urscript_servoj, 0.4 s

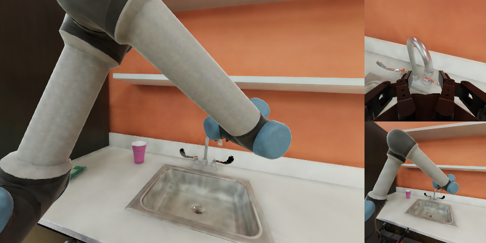R joints -238 -66 102 -143 -37 -69, 616 -351 326, 77 28 -57, 34 -94 -1, 49. Camera -62 -324 508, 95 25 -16, 27 -96 6
servoj([-4.1464, -1.1515, 1.7854, -2.4965, -0.6411, -1.1991])
rq_move(109)

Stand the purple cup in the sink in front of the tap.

servoj([-4.1693, -1.2232, 1.8327, -2.4484, -0.6370, -1.2373])
rq_move(1)
